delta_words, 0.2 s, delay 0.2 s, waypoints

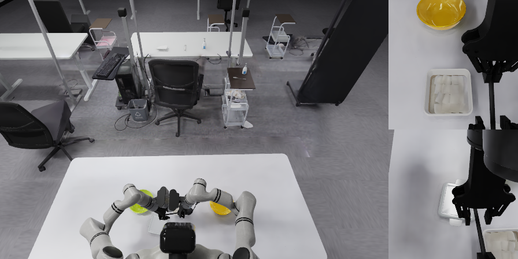R -74 1107 349, -31 95 -1, -1 0 100, 6. L -141 1134 349, 42 91 0, 1 -1 -100, 30. Camera 1248, 1 76 65, 100 -1 0

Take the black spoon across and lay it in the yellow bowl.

R right 20 tipaway 0 close 6 L left 10 up 20 tipaway 0 open 6
